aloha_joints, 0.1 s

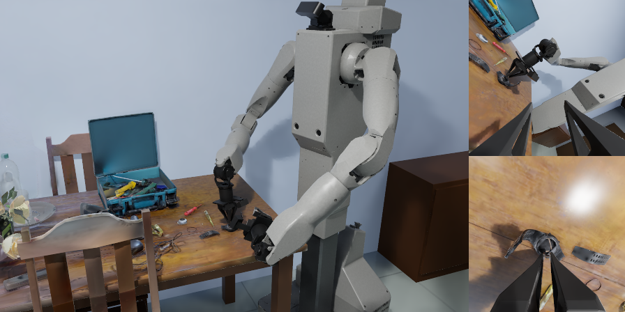R joints -13 -34 45 94 40 -29 73, 439 -126 43, -2 17 -98, 99 13 0, 13. L joints 56 32 -105 -50 84 20 100, 500 98 177, -48 -87 12, -35 31 89, 52. Torso joints -92. Base. Head -23 60. Camera 1379 1114 894, -58 -74 -34, -79 61 0
[0.983, 0.557, -1.827, -0.867, 1.470, 0.348, 1.737, 0.58, -0.225, -0.602, 0.778, 1.645, 0.690, -0.502, 1.273, 0.14, -0.092, 0.000, 0.000, 0.000, -0.410, 1.046]

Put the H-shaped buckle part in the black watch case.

[0.983, 0.557, -1.827, -0.867, 1.470, 0.348, 1.737, 0.60, -0.225, -0.597, 0.779, 1.645, 0.690, -0.502, 1.276, 0.07, -0.092, 0.000, 0.000, 0.000, -0.409, 1.044]
